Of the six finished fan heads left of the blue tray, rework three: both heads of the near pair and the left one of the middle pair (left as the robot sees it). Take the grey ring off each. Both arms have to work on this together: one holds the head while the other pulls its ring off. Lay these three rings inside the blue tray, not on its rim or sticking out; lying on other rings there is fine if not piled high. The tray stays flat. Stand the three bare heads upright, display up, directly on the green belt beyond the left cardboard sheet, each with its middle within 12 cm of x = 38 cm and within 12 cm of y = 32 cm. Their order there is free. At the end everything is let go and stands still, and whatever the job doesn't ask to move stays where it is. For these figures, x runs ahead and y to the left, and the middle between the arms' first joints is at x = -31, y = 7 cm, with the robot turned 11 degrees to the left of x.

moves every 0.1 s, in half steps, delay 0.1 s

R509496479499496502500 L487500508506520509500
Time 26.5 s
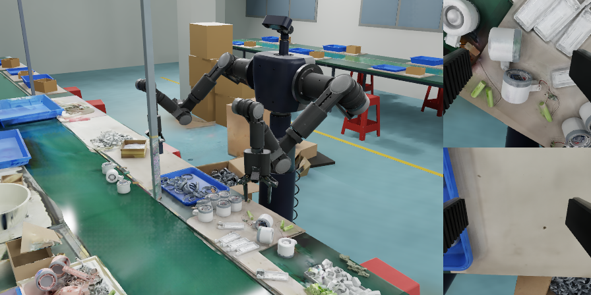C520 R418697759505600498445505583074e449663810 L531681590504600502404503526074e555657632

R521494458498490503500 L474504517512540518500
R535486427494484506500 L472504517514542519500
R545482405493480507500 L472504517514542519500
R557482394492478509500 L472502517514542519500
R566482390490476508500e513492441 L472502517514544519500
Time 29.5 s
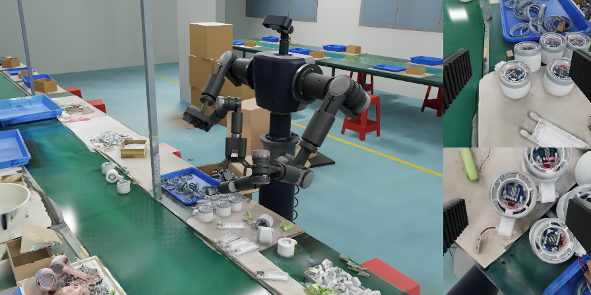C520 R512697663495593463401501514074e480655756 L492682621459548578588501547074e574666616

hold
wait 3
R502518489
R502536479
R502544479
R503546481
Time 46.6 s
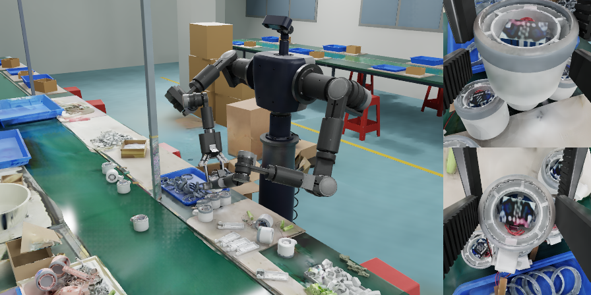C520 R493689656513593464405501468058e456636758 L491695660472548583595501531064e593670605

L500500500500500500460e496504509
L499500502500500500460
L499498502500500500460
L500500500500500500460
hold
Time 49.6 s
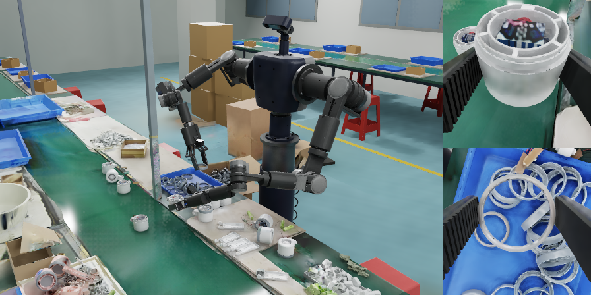C520 R475696709531593478444499417058e435642803 L448700618428548550557501582058e582669612

R462550597503470499490 L420520422500466500490e455490528
R469554583502474501490 L420520422500466500490e451486530
R480560559503486499490 L427524437502468501490
R487562537 L438528449502472501490
R496554521 L460542473502486501490
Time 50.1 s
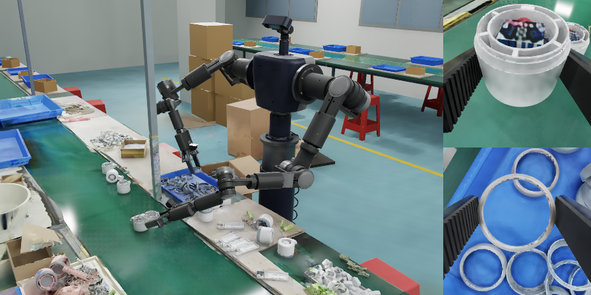C520 R468710727535593485462499408058e434644819 L429707597415547525529502596058e573665616

R498546513 L479554496
R501526506 L489550498
R501508503 L496540499
L498532499
L500526500
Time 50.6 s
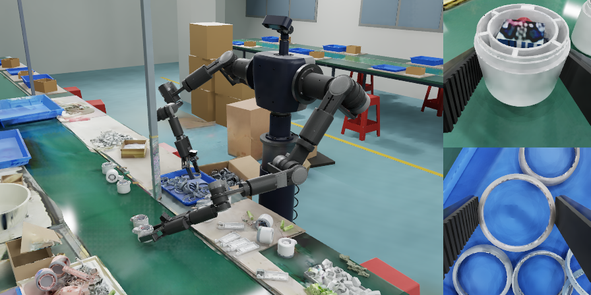C520 R468716728535593485461500408058e436646821 L426719597415547525528501596058e568662617

L499512502
hold
hold
hold
R500510500 L500500500500500500519
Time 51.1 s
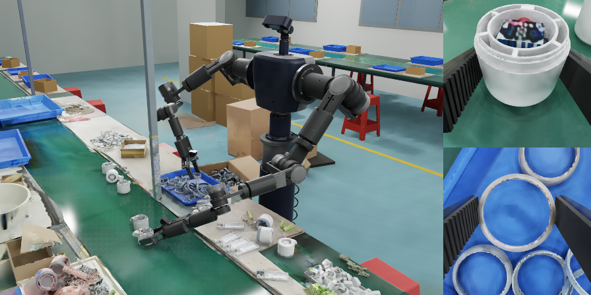C520 R468716728535593485461500408058e436647821 L426720597415547525528501596058e567661617

R498520499 L499500497500500500519
R500524500 L501500498500500500517
R500524500 L500498500500500500507
R500514500500500500514 L518486495
R502502501500500500508 L538472490
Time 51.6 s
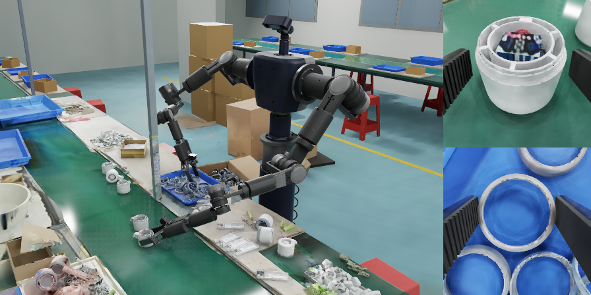C520 R467721728535593485461500408059e437648822 L426717597415546525528500596074e569663617

R500500500500500500507 L555464486
L565456486
R500476500 L579456505498514499500
R502454501 L588456523498526499500
R498426499499500502510 L598454530497534501500
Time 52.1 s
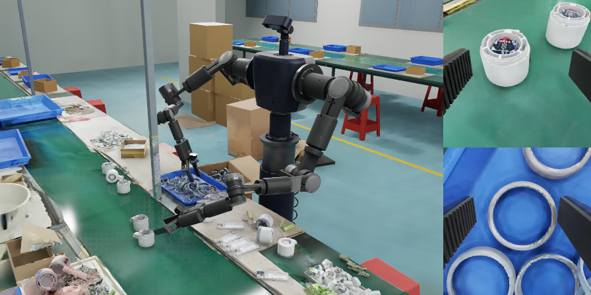C520 R468717729535593486461501408064e436646819 L444706598418547534538500593074e582670614

R497406498499500502510 L603450537499540502500
R510422463502490511508 L604452538498540499500
R526444428503480521500 L603450537498538499500
R550466401504470527500 L601448539498540499500
R559484390506466531500 L604450543498540499500
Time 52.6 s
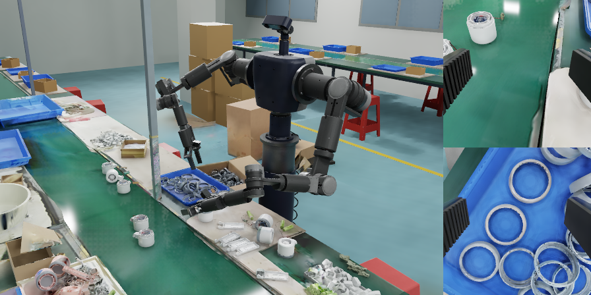C520 R472701718524597493472500404073e436639801 L473693612438547562571500571074e593667603

R566488383503464524500 L595452537499536502500e513486477
R568488384503464517500 L589454536499536502500e504486483
R568490387503466495500 L563464528500526500500
R571488386502466472500 L542476516498516499500
R560492396502474468500 L522490507500508500500
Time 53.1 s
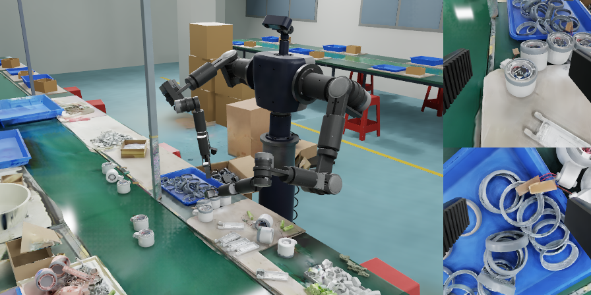C520 R487700689521598503506501400073e449631764 L493683621457547577588500548074e595664598

R555494404503476471500 L504498501
R545492429502482479500
R535492451502490487500
R519494475500494493500
R507496493
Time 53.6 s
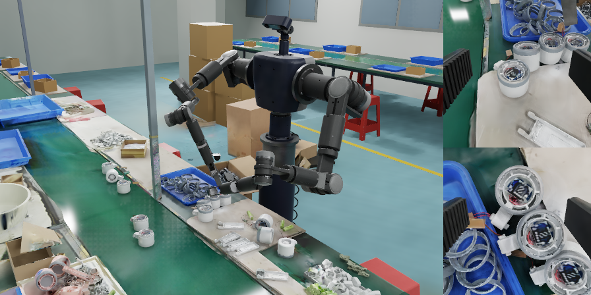C520 R497699673537593508521500402073e462625747 L493682621458547578588501548074e595663597

hold
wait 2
R509518504
R519536508
R522546510
R521548509
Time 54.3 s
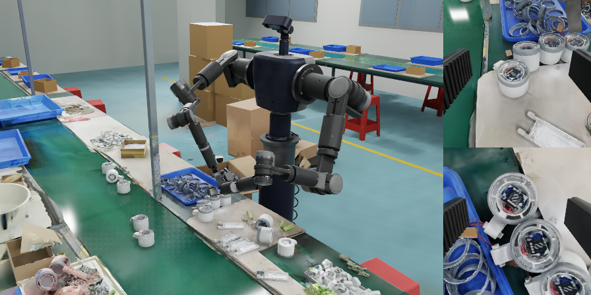C520 R500704673537593507521499402073e464628747 L493682621458547578588500548074e595663597

R516542508
R511536505
R508532503
R506530502
R503516502
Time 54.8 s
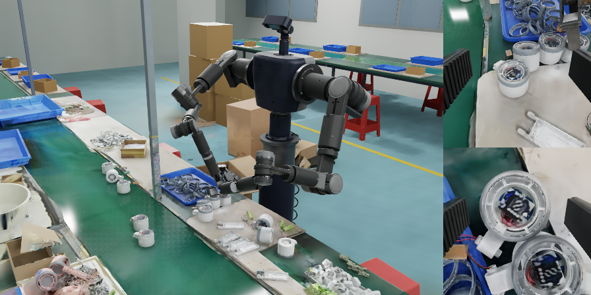C520 R502713674537593507521500402073e466632748 L493682621458547578588500548074e595663597

R503504502
hold
hold
hold
R500500500500500500460
R500500500500500500460
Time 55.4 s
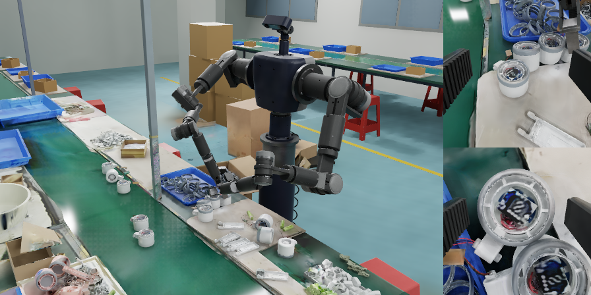C520 R502714674537593508521500402063e466633749 L493682621458547578588500548074e595663597

R500500500500500500460
R500500500500500500460
R500500500500500500460
R500500500500500500460
hold
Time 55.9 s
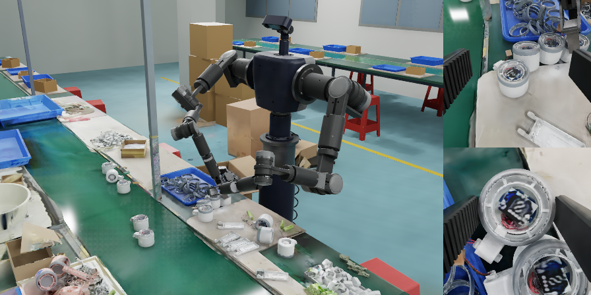C520 R502714674537593508521500402058e466633749 L493682621458547578588500548074e595663597

hold
R505486503
R509474508
R504452505
R499434502
R496426495
R496424492
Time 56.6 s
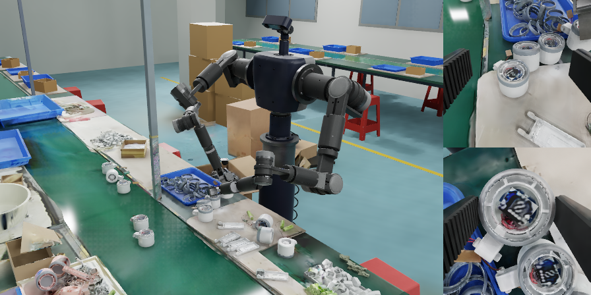C520 R504701676537593508521500402058e463630749 L493682621458547578588500548074e595663597

R493444486500514500490
R489468481499528502490
R486482481497540501490
R484488480498548499490
R481494478500548500490
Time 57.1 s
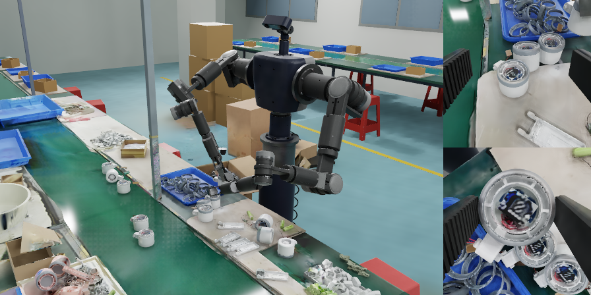C520 R502691671538593497491500400058e459628751 L493682621458547578588500548074e595664597

R482494473500548500490
R483494474498548499490 L503504521500504500500
R482494476500548500490 L503510545500510500500
R482496476500548500490 L503514560500512500500
R483494474500548500490 L502514566500512500500
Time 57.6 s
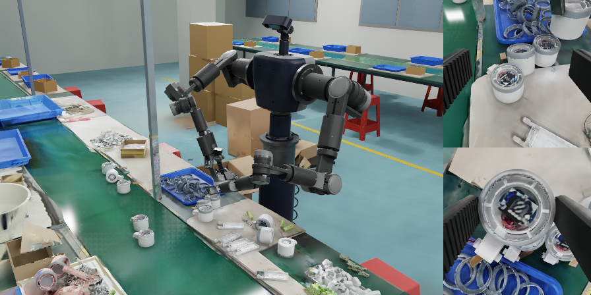C520 R497690663532593480446500416058e456633756 L494683628462547579590501543074e594665599

R483494474500548500490 L502514569500514500500
R485494473497548501490 L504514570500514500500
R485494476499546502490 L503512560500512500500
R484494477500546500490 L504510551500510500500e483514529
R493496486498524499490 L503504528e487510523
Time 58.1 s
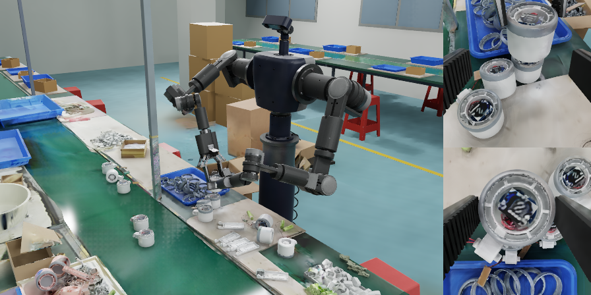C520 R491689656519593468413500451058e455635758 L495687644471548583595501532074e591668604

R502498497 L498498511
hold
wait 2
L491512521
L483526539
L482526548
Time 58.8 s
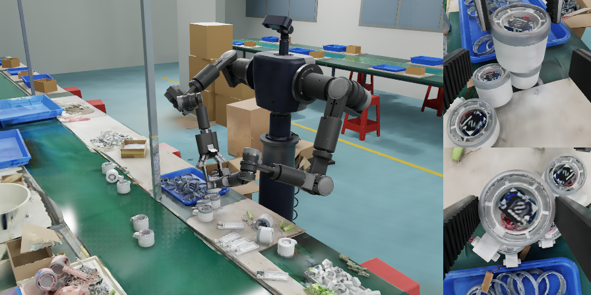C520 R492688656518593467412500452058e456635758 L493690649472548583595501532074e590670608

L484524545
L487522542
L489520538
L494510523502502501460
Re494490498 L500502507500502500460
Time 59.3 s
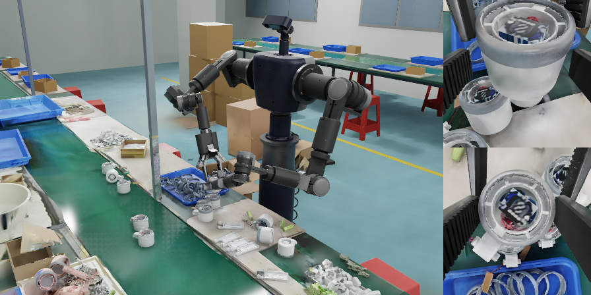C520 R492688656518593467412500452058e456635758 L490695658472547583595501531064e588673614

Re494490498 L500500500500500500460
L499500502500500500460
L500500500500500500460
L500498500500500500460
hold
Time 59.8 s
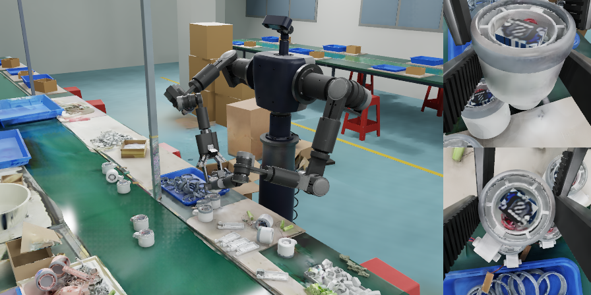C520 R492689656518593467412500452058e455635758 L490695658472548583595501531058e588673614

hold
R500494500
R500486500
R500482500
R500478500
R500470500
R499464497
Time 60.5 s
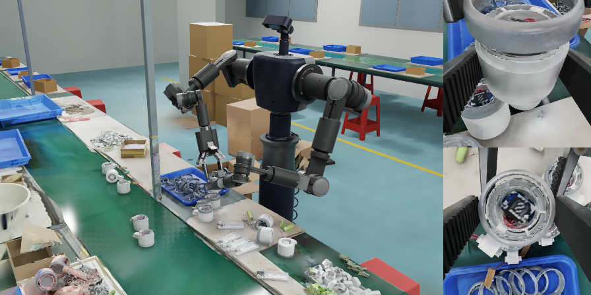C520 R492684656518593467412501452058e455633758 L490695659472548583595501531058e588673614

R499478497
R501492498
hold
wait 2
R492506523500496500490 L481500482500492500490
R486512546500492500490 L460500466500484500490
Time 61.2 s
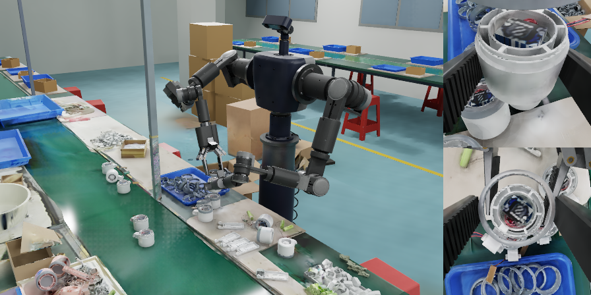C520 R492680657519592467413500450058e452632760 L489695658471548583594501533058e587673614

R472522578502488501490 L437502443500476500490
R465528602502484501490 L419502427500468500490
R458536614500482500490 L412508419500464500490
R455542617500482500490 L409514417502464501490e473494515
R455548617502484501490 L411524417502464501490e469494520
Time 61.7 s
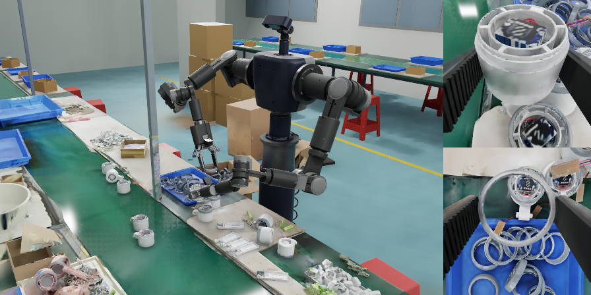C520 R485687682524592470422500437058e442638779 L468698638448548570580500559058e584671614

R455548617502482501490 L409528420502464501490
R458552616502482501490e478530615 L419534427500466500490
R458554616502484501490e486526618 L426538431500468500490
R465558606501484498490 L453548462501482498490
R466560598503486499490 L475558488501494498490
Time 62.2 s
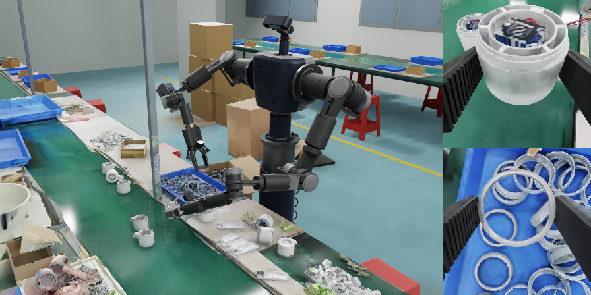C520 R475700712529592475436499423058e436645806 L448708619430548553560501580057e578669618

R476564568503492499490 L488556499
R485566540 L496548502
R493558524 L499536502
R497550515 L499530502
R500528507 L499514502
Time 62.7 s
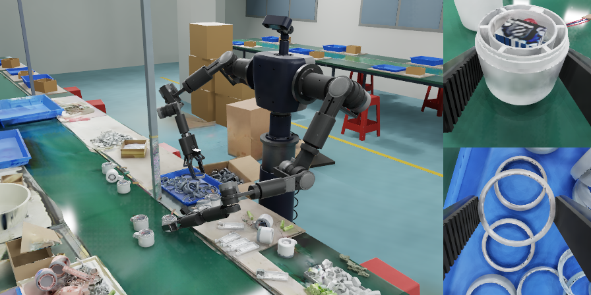C520 R472715721530592476439499421058e437648821 L446720619429548552560501580057e575668618

R501510506
hold
Re494492501
Re494492501
hold
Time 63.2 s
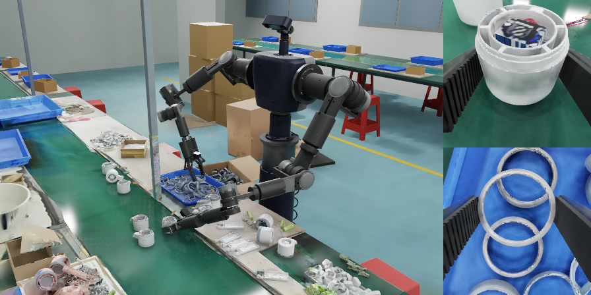C520 R472717722530593477439500421058e438649822 L446721619429548552560500580057e575668618

hold
hold
R497508498 L500500500500500500519
R495518497 L501500498500500500519
R498512499500500500514 L501500498500500500517
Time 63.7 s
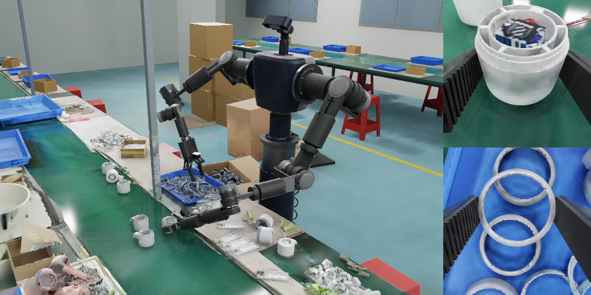C520 R471718722530593477439500421058e438649822 L446721619429548552560500580068e575668618

R500504500500500500508 L500500500500500500507
R500500500500500500507
hold
hold
hold
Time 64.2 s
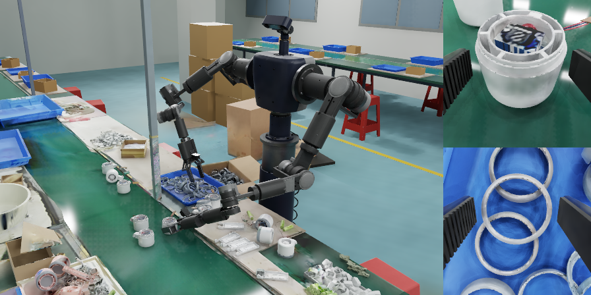C520 R471718722530593477439500421064e438649822 L446721619429548552560500580073e576668618

hold
L512488489
L525476481
R500480500 L536468471
R500460500 L546462468
R498434499500500500511e475462491 L541448467
R498416496499500502511e472454488 L536442471
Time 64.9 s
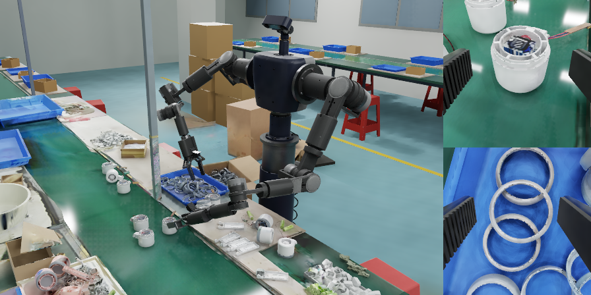C520 R472711723531592477439501421066e436646821 L454710613429547552560500580073e581670615

R492414497498500503508 L527430477
R497416498 L519420482
R495434497 L513438487
R495452497 L507456490
R497476498 L503478495
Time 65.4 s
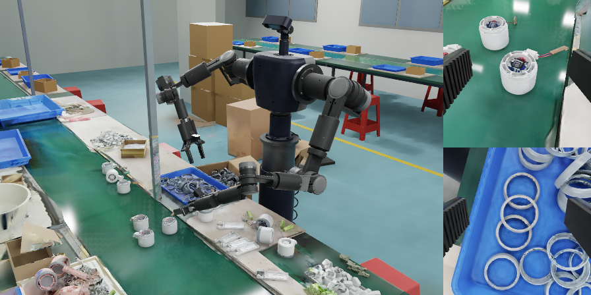C520 R471692723530593477439500421073e431638818 L460694610429547552559500580073e585670612

R498494496 L499494497
hold
Re496490499
Re496490499
hold
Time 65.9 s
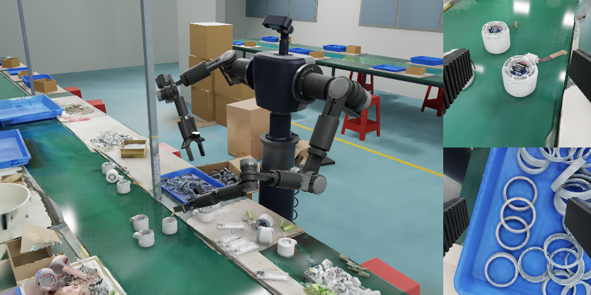C520 R472691722530593476439499421073e430636818 L460693609429547552559501580073e585670611

hold
hold
hold
hold
hold
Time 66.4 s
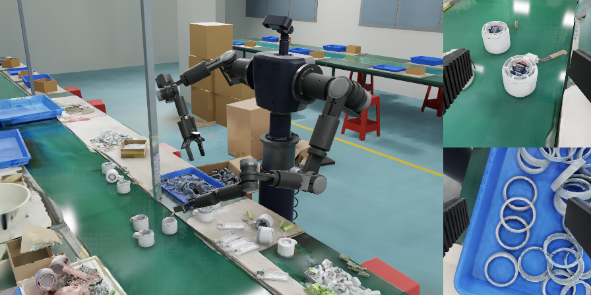C520 R472691722530593477439499421073e430636818 L460693609429547552559501580073e585670611

hold
hold
hold
hold
hold
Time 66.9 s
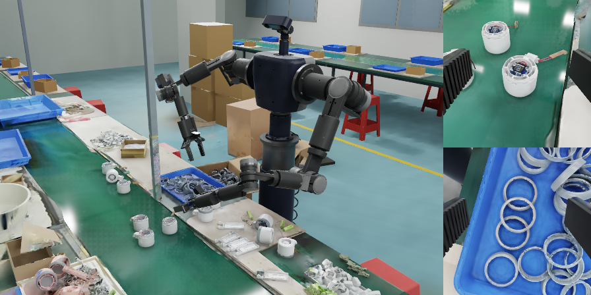C520 R472691722530593477439500421073e430636818 L460693609429547552559501580073e585670611

done
